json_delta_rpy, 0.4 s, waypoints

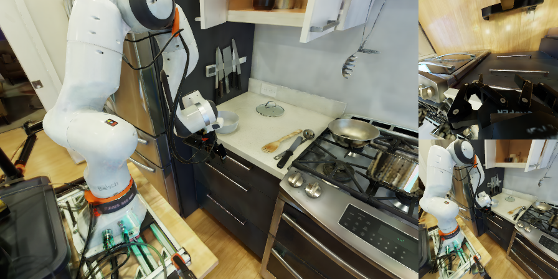R 456 27 -18, 16 -33 -93, 9 94 -32, 86. Camera -47 -517 627, 52 63 -58, 76 -65 -3

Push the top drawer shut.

{"done": true}
